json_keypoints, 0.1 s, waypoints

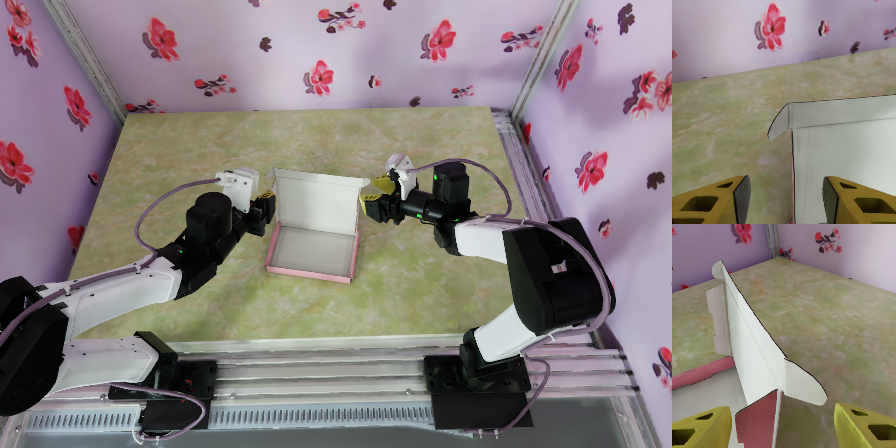R 349 -112 161, 52 82 -25, 83 -56 -10, 50. L 331 120 186, 90 -33 -28, -34 -94 0, 38. Camera -181 -34 848, 54 0 -84, -2 -100 -1
{"right": {"points": [286.0, -210.4, 190.3, 319.6, -92.9, 163.9, 377.6, -132.0, 157.2]}, "left": {"points": [223.1, 159.3, 219.9, 321.4, 92.5, 186.4, 341.3, 147.5, 186.2]}}

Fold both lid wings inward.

{"right": {"points": [281.6, -206.5, 194.8, 337.5, -101.6, 169.5, 368.3, -126.2, 166.0]}, "left": {"points": [223.0, 159.2, 220.1, 321.5, 92.3, 186.8, 341.5, 148.5, 186.7]}}
